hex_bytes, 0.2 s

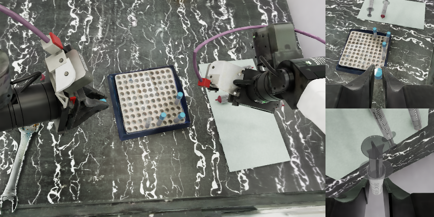R 310 571 299, 7 93 36, 19 -36 91, 21. L -39 472 221, 87 27 41, 43 1 -90, 14. Camera 703, 13 90 41, 99 -14 0

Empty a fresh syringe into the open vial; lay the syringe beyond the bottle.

9B68A46776799E69B5FFF7FC801800800800800FFF
